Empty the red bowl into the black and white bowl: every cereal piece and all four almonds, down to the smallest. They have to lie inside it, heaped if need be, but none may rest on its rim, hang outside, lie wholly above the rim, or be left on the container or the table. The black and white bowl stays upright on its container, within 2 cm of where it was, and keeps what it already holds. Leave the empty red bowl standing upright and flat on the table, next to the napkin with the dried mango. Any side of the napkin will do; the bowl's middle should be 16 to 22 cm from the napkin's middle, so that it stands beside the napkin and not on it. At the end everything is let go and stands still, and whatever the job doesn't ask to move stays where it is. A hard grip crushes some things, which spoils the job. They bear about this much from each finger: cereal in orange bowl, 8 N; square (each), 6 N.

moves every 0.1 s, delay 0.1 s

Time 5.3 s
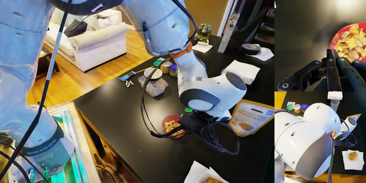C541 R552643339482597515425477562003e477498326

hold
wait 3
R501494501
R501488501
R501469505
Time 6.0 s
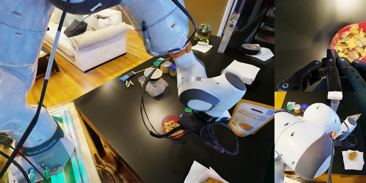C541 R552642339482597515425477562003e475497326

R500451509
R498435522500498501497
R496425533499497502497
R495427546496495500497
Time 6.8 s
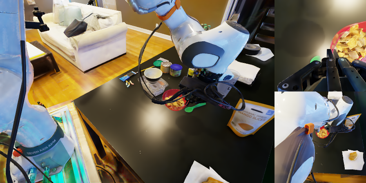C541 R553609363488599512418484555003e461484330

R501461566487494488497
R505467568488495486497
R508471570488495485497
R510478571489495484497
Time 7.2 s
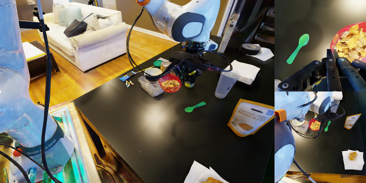C541 R551599385500600502412499548003e454482336

R511482572489495484497
R512489566491497486497
R515496560492498488497
R517503545494500492497
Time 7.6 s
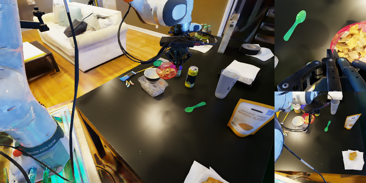C541 R549593406513599496410513542003e452483343

R518506533495501494497
R518506518496502496497
R517504508496503497497
R515501503496503497497
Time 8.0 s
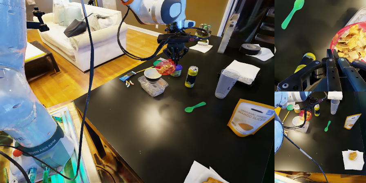C541 R550595414516599495410516541003e453486347

R513500501496503497497
R511499500496502497497
R510500500496502498497
R508500500496502498497
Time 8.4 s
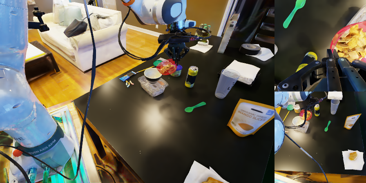C541 R552594414517598494411518541003e454487348

R506501501497501499497
R503501501
hold
hold
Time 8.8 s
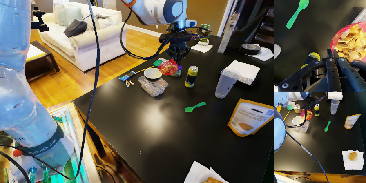C541 R554595414518598491411520542003e455488349

hold
R499499499
R499499499
R499499499
R499499499
R499499499
R499499499
R499499499
R499499499
R499499499
R499499499
R499499499
R499499499
R498499499
R498498500499500498497
R497496500498500496497
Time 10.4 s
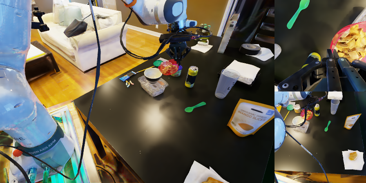C541 R554595414518598491411520542003e455488350

R494494501496500490497
R491492503494501485497
R486489507493501479497
R482488510492500475497
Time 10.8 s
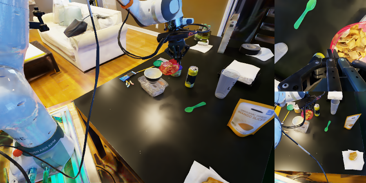C541 R554592414530594483415534539003e451486351

R478489512492499472497
R475490512492498470497
R472492513492498470497
R471493513492498470497
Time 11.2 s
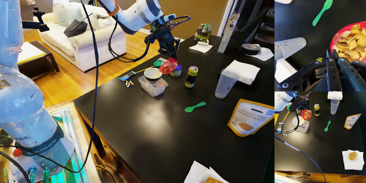C541 R548588418557578474429563532003e442484354

R471495512491499471497
R472495512490499471497
R475498511490499474497
R479502512491499476497
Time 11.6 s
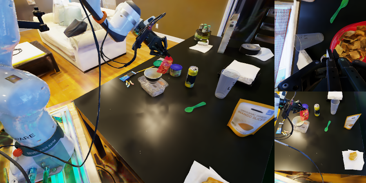C541 R539585421577554467450584522003e435484358

R485505511493500480497
R489507510494500483497
R492507509495500486497
R494506510495499488497
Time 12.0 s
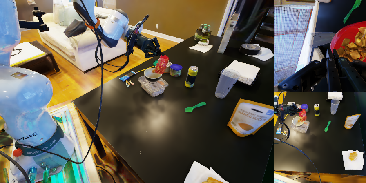C541 R534585423585537463466593515003e431487364

R495505511495499488497
R495505512496499489497
R494505512496499489497
R494506513496499489497
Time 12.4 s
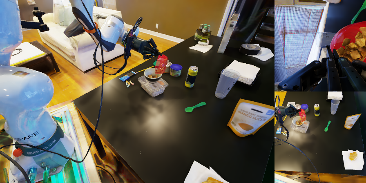C541 R531585423588527462475596511003e429489367

R493506513496499489497
R493507513496499489497
R493507513496499489497
R493507513495499489497
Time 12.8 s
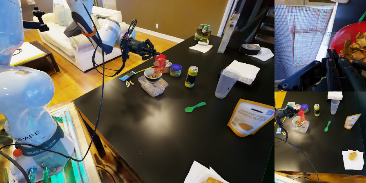C541 R528584425591515461486599506003e427493372

R493508513495499489497
R493508513495499489497
R493508513496499489497
R492508512496499489497
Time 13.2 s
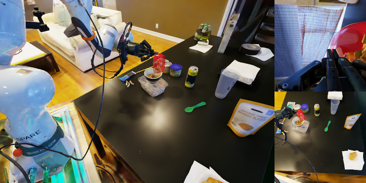C541 R526584426592504460496600501003e424497376

R491508513495499488497
R489508514494499487497
R489509514494499486497
R489510514494499486497
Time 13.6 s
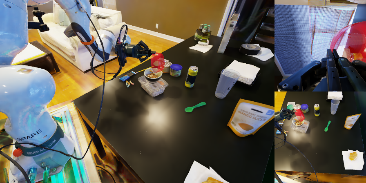C541 R522583428591492460507600496003e422503381

R492510513495499488497
R495511511496499491497
R498510510497499494497
R500509508499499497497
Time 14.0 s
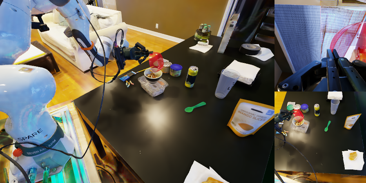C541 R520584429590481461517598491003e420508385

R501508507
R501508506
R501508505
R500509505
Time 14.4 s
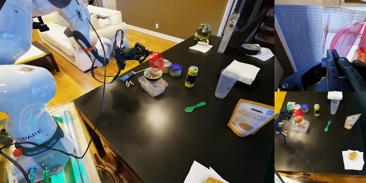C541 R520583430590480461518598491003e419510386

R500509504
R500508503
R500505502
R501502502
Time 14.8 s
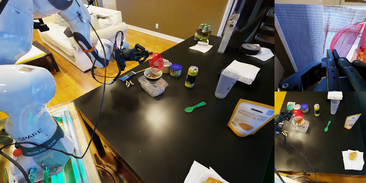C541 R520586431590479462519598491003e419511386

hold
hold
hold
hold
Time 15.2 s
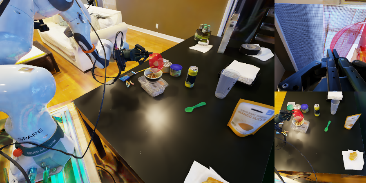C541 R520586432590479462519598491003e419512387

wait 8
R502497494
R503494489500500502497
R509489475503500509497
R514486464506500515497
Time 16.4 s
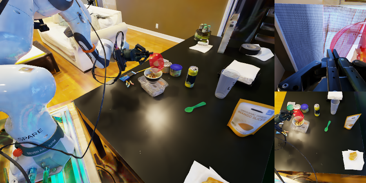C541 R521585430590480462518598491003e420508384

R521484450511500524497
R526483439515500531497
R528486429518500536497
R527489422519500539497
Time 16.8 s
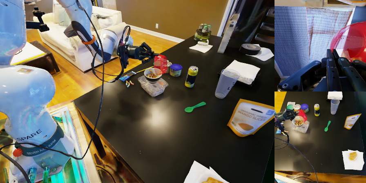C541 R528584419592503460497600501003e424496374

R525495417519501539497
R522500414520502539497
R519507414520504538497
R516513415520506538497
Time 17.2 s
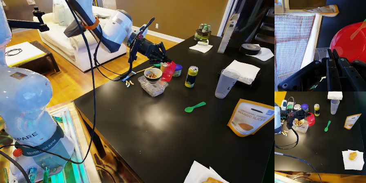C541 R541583393579549464456587523003e432477345

R515518418520506537497
R516522422521506536497
R517527425521506535497
R516529432520506532497
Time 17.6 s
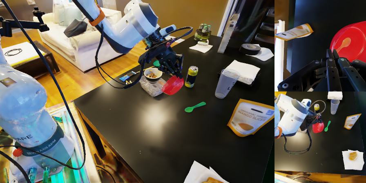C541 R547588370555579472432561540003e434472329

R512524451515504523497
R512527458513504521497
R509526472510503516497
R513533466512503519497
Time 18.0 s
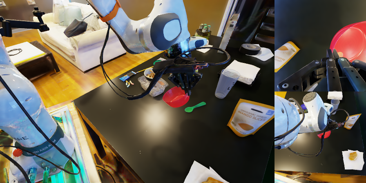C541 R550595350528595487421531553003e438472325

R513527475510503515497
R516537465513504521497
R516546458517505527497
R518558453519505529497
